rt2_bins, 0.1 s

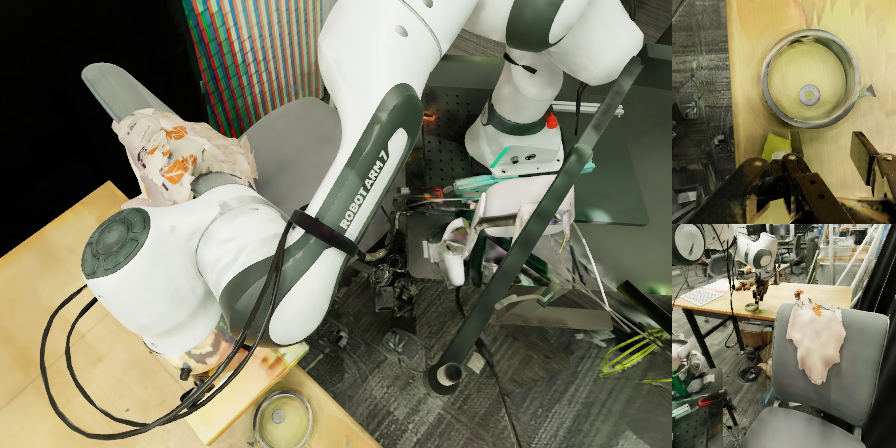R 452 594 34, -23 24 -94, 67 74 2, 41. Camera 336 652 686, 2 -46 -89, -100 -7 1

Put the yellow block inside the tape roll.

0 131 121 129 128 128 117 110
